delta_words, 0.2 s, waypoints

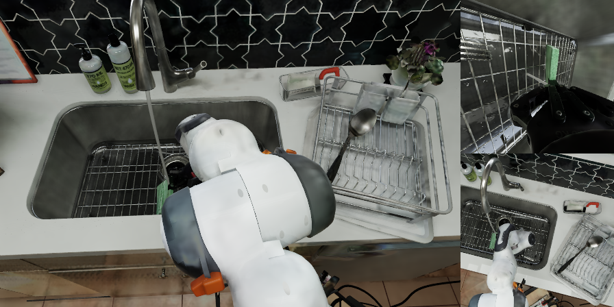R -193 883 436, -71 70 -7, -70 -71 -4, 3. Camera 993, 0 84 54, 100 0 0

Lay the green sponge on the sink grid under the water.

R left 1 down 12 away 17 tipaway 1 cw 1 tipleft 1 close 3
